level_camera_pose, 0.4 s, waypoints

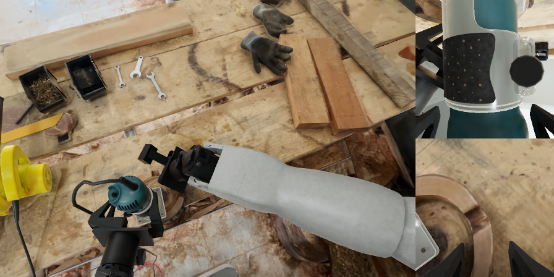R -116 620 184, -51 84 17, 33 1 94, 43. L -162 508 90, -2 41 91, -100 1 -3, 89. Camera 678, 0 90 43, 100 0 0
R471655296449584517533501594043 L459627273498541591400501497089

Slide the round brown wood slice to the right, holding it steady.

R476647295449584517533502594045 L463625266475542587404501472090
